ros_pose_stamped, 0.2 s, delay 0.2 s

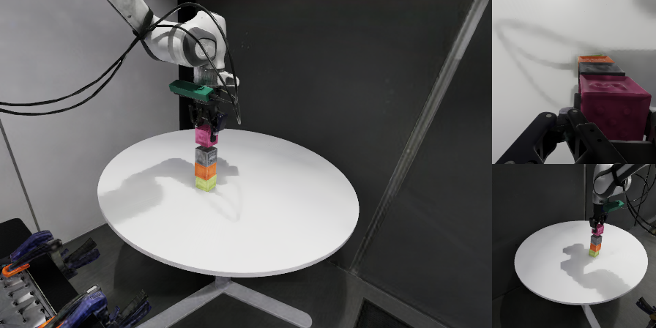R 664 49 206, 0 0 -100, -5 100 0, 48. Camera 104 -481 522, 74 48 -47, 59 -80 11
pose: {position: {x: 0.6642, y: 0.0493, z: 0.2055}, orientation: {x: -0.025, y: 1.000, z: -0.001, w: 0.002}}
gripper: {position: 0.0483}

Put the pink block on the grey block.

pose: {position: {x: 0.6684, y: 0.0520, z: 0.1994}, orientation: {x: -0.038, y: 0.999, z: 0.001, w: 0.001}}
gripper: {position: 0.0085}
